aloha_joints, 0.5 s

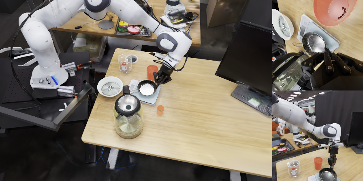R joints 27 69 -52 -75 31 101 60, 605 -153 61, -45 -22 -87, 89 3 -46, 4. Camera 382 -863 974, 8 60 -79, 99 -13 1
[0.468, 1.203, -0.901, -1.317, 0.539, 1.756, 1.051, 0.04]

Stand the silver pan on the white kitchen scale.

[0.451, 1.222, -0.892, -1.291, 0.546, 1.756, 1.059, 0.00]
